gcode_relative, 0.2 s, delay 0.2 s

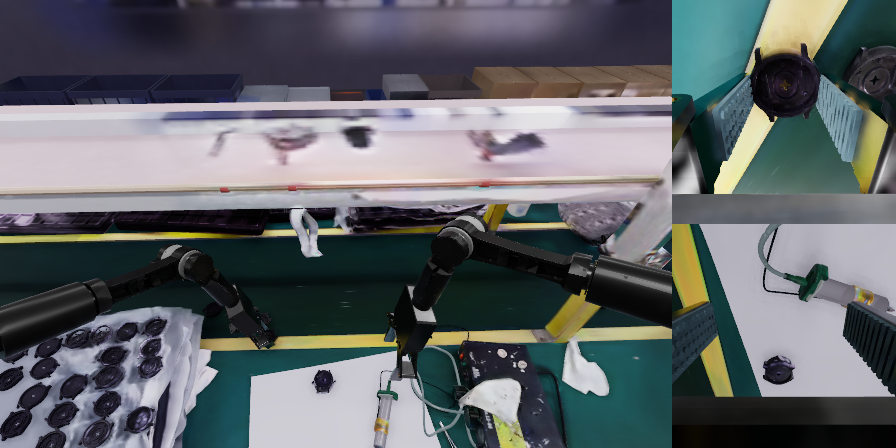R 457 -127 125, -5 17 -98, -100 -4 4, 83. L 573 195 23, 12 -23 -97, 89 46 0, 43. Base. Camera 105 -2 840, 76 0 -65, 0 -100 0

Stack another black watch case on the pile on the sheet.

T1 G91 G1 X0.0 Y0.0 Z0.0 A0.0 B0.0 C0.0 S84.4
T2 G91 G1 X-27.1 Y-38.2 Z10.9 A0.2 B1.1 C11.1 S30.0
M100 (base) 0.0 0.1 0.1
